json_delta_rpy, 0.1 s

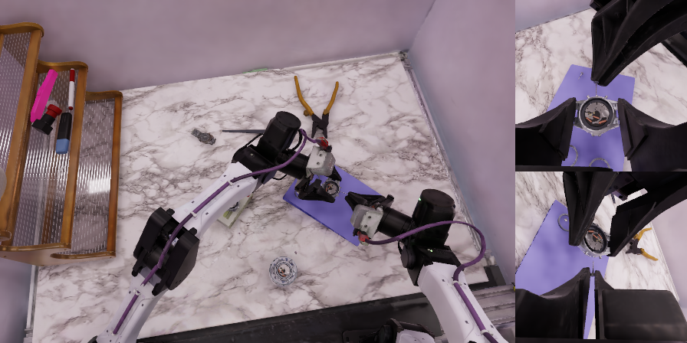R 321 -246 118, 60 73 -31, 70 -30 64, 5. L 346 -210 121, -39 -90 -21, -92 40 0, 49. Camera 74 -24 891, 39 -1 -92, -6 -100 -1

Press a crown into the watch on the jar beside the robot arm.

{"right": {"grip": 0.00}, "left": {"grip": 0.09}}
